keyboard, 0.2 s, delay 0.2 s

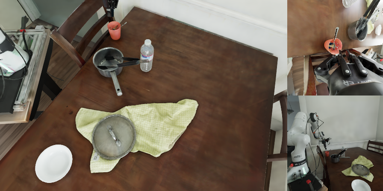R -160 558 776, -7 84 -54, -37 -52 -77, 22. Camera 705, 3 89 45, 100 -3 0

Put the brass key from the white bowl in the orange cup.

> f1 z28
